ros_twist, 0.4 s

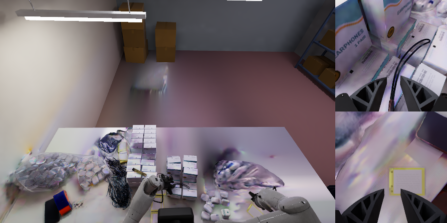R 236 -593 121, 17 -20 -96, -76 -65 0, 25. L 384 -39 106, 29 -61 -74, -90 -43 0, 30. Camera -68 49 1320, 70 -4 -71, -3 -100 3

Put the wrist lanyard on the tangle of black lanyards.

right_twist: {linear: {x: 0.000, y: 0.000, z: 0.000}, angular: {x: 0.00, y: 0.00, z: 0.00}}
right_gripper: {position: 0.024}
left_twist: {linear: {x: -0.001, y: 0.000, z: -0.014}, angular: {x: 0.00, y: 0.00, z: 0.00}}
left_gripper: {position: 0.030}
